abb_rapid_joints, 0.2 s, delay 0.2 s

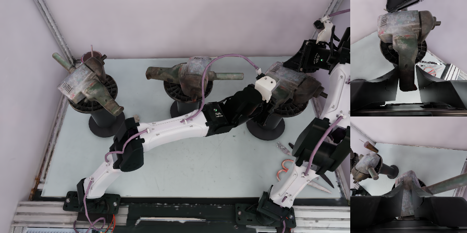R joints -25 105 110 -52 -51 -16, 444 -361 308, 70 56 -45, 42 -83 -37, 24. L joints -67 132 123 -11 -15 -12, 301 -281 247, 63 -71 -31, -71 -69 12, 47. Camera -192 -49 967, 52 8 -85, 8 -100 -4
T_ROB_R: MoveAbsJ [-24.8,104.7,109.6,-51.8,-51.2,-15.6], vmax, fine, tool0;
T_ROB_R: g_MoveTo 24.3;
T_ROB_L: MoveAbsJ [-66.9,131.7,123.5,-11.3,-15.1,-12.4], vmax, fine, tool0;
T_ROB_L: g_MoveTo 46.8;

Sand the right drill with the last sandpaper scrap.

T_ROB_R: MoveAbsJ [-27.4,103.7,109.2,-56.4,-49.8,-18.0], vmax, fine, tool0;
T_ROB_R: g_MoveTo 0.0;
T_ROB_L: MoveAbsJ [-66.8,131.8,123.9,-12.1,-15.2,-12.8], vmax, fine, tool0;
T_ROB_L: g_MoveTo 0.8;
